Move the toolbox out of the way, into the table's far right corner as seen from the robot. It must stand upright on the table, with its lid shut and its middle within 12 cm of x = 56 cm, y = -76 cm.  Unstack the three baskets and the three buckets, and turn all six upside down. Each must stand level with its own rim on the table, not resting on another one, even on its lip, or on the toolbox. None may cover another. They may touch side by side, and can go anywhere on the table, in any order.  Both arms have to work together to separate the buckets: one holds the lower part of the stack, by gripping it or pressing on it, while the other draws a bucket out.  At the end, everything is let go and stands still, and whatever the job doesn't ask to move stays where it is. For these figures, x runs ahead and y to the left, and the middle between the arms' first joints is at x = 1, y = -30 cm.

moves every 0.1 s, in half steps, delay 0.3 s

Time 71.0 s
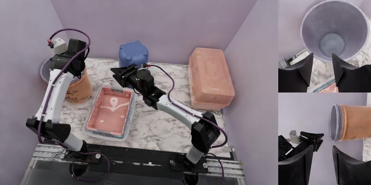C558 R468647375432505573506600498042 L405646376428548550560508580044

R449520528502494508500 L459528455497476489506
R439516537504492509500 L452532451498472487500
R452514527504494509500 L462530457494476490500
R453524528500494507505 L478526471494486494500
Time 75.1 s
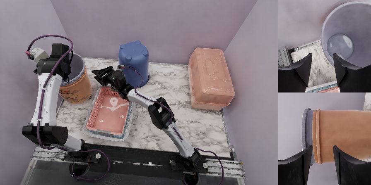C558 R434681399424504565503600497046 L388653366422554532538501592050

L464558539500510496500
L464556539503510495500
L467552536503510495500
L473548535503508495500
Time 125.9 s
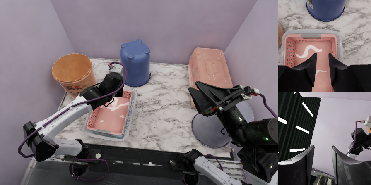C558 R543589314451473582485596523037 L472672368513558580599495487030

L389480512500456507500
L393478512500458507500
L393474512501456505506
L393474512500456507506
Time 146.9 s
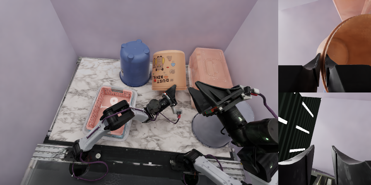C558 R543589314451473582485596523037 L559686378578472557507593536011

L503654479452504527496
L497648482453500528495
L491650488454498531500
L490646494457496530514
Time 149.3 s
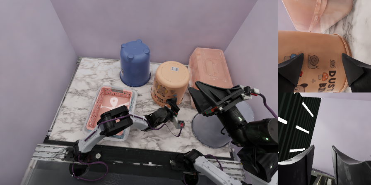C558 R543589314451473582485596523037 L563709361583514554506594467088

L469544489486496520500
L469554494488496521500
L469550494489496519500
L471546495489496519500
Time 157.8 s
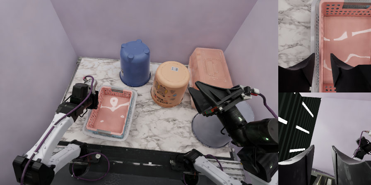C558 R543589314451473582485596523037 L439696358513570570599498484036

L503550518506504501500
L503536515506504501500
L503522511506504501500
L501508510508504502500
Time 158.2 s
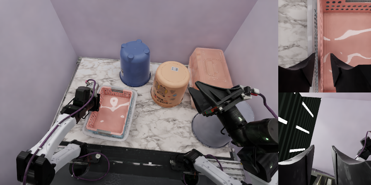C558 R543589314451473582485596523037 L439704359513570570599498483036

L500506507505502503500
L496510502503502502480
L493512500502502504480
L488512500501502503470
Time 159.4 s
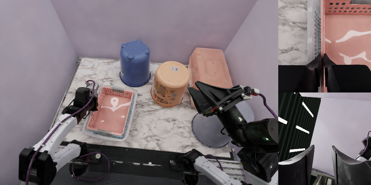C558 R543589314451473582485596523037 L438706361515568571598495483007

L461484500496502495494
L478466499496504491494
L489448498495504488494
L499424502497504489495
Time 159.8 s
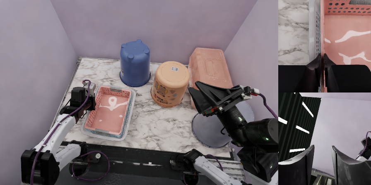C558 R543589314451473582485596523037 L433706361517568572598492484006

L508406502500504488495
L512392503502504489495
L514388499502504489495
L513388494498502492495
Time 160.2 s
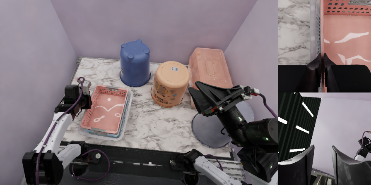C558 R543589314451473582485596523037 L430699362518569570598491484006

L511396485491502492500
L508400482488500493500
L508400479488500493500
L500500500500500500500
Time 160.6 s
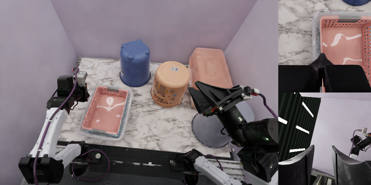C558 R543589314451473582485596523037 L431682364520564574598490482000

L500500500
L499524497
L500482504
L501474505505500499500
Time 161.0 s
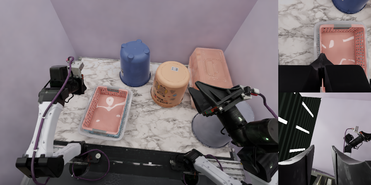C558 R543589314451473582485596523037 L431670365520564574598490481000

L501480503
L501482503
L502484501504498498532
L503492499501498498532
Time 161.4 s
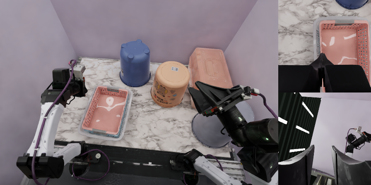C558 R543589314451473582485596523037 L431673364520565573598491481000

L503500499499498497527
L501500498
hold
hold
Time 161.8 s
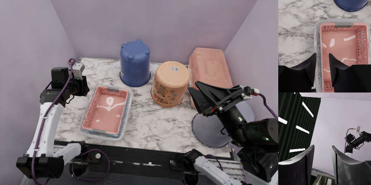C558 R543589314451473582485596523037 L431671365520564574598491481031

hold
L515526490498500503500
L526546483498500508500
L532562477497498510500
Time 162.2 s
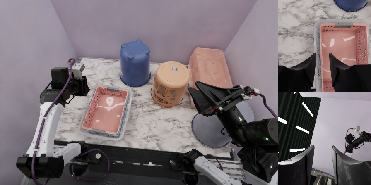C558 R543589314451473582485596523037 L431671365520564574598490482031

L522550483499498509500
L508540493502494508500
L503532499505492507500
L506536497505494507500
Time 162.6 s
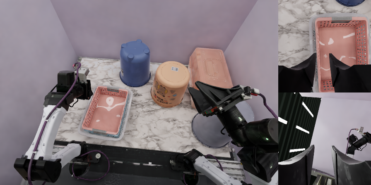C558 R543589314451473582485596523037 L435676361520567572598492480031

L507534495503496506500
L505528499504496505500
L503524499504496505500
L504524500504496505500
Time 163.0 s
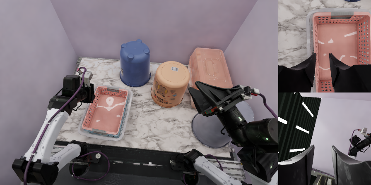C558 R543589314451473582485596523037 L437681360518567572598495481031

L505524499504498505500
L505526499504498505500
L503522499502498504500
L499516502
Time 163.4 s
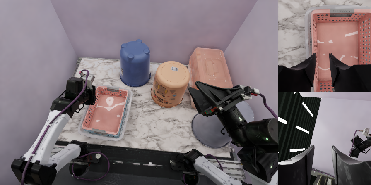C558 R543589314451473582485596523037 L438684359516568572598496482031

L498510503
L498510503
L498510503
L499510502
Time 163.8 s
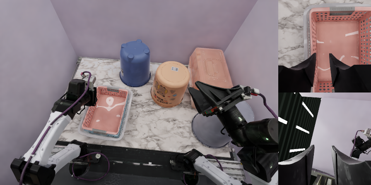C558 R543589314451473582485596523037 L439685358515568572598497482031

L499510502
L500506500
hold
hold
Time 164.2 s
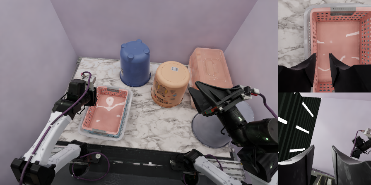C558 R543589314451473582485596523037 L439687358514567572598498482031

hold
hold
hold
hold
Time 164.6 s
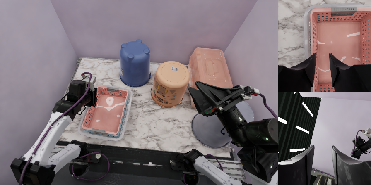C558 R543589314451473582485596523037 L439686359514567573598498482031

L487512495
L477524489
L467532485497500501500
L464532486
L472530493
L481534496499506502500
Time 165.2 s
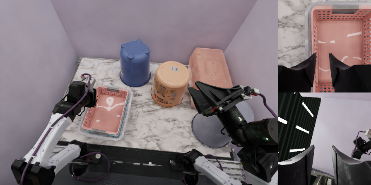C558 R543589314451473582485596523037 L436690357512568573599498485031

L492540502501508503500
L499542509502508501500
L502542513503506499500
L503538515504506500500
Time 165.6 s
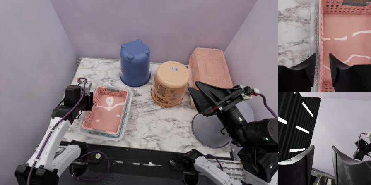C558 R543589314451473582485596523037 L432696355511569572599499486031

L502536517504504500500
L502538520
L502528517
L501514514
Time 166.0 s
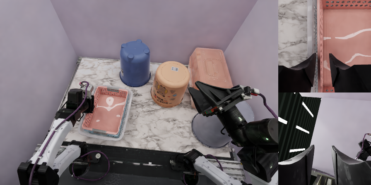C558 R543589314451473582485596523037 L432703356512569571599499485031

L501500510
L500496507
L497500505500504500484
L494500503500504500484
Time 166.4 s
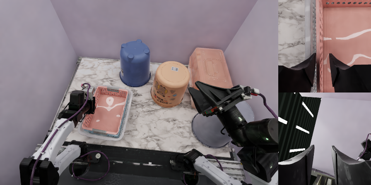C558 R543589314451473582485596523037 L432707357512568572599499485031

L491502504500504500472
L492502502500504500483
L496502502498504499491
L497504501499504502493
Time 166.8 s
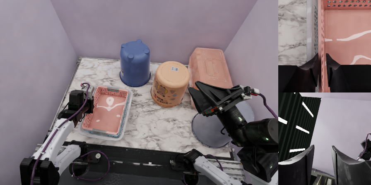C558 R543589314451473582485596523037 L431707358512568573599500485009

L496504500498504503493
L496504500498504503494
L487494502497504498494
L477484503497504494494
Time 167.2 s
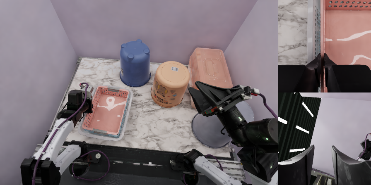C558 R543589314451473582485596523037 L431706358513567573599497484007

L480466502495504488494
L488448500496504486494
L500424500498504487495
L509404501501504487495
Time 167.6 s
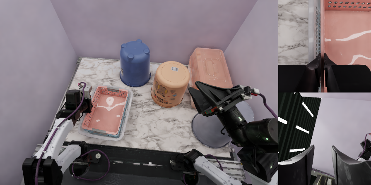C558 R543589314451473582485596523037 L429706358517568572598492484006

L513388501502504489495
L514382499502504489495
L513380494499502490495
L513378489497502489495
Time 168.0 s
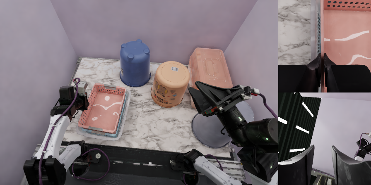C558 R543589314451473582485596523037 L427696359518568571598491484006

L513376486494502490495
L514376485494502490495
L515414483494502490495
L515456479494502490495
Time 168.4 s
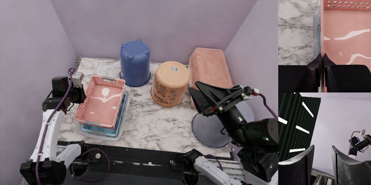C558 R543589314451473582485596523037 L427680360518567572598491484006

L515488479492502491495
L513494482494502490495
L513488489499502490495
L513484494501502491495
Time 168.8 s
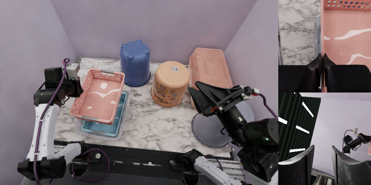C558 R543589314451473582485596523037 L427668360519568571598491483006

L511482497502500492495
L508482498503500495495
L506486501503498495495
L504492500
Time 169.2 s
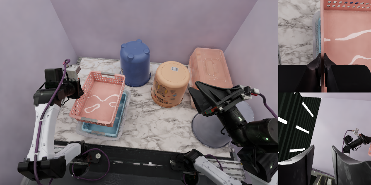C558 R543589314451473582485596523037 L428669358520569570598489483006

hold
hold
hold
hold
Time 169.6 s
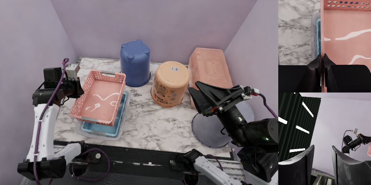C558 R543589314451473582485596523037 L428667358522568570598486483006

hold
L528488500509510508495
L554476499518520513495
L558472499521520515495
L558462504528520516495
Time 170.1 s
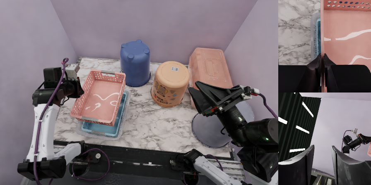C558 R543589314451473582485596523037 L429667358522568570598486483006

L554460511532514516495
L546466517529510514495
L553462519532512512495
L552458521536510509495
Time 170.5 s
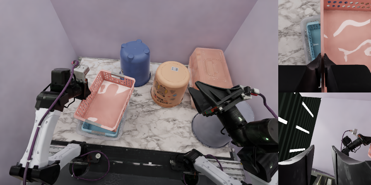C558 R543589314451473582485596523037 L440663356530563571594493467006

L547458523536508509495
L559454523538510506495
L559454525540508507495
L558458527538508506495
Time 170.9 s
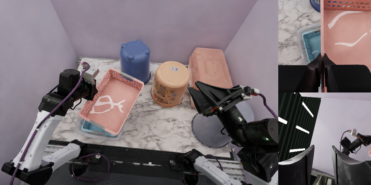C558 R543589314451473582485596523037 L453657355537555575588503453006

L566460527540508507495
L566462529540506507495
L570466531540506507495
L575468530542506508495
